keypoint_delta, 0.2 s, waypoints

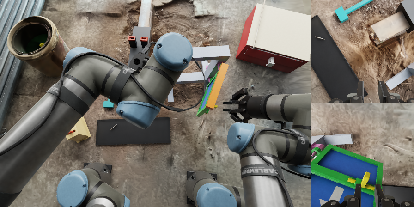R 258 626 162, -40 88 24, -12 21 -97, 22. L -38 574 210, -22 97 10, 51 2 86, 24. Camera 831, -4 96 27, 100 4 0

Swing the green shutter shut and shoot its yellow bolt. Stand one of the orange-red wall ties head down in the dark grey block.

R487502514522516483502502486 L446519496497504484468487499
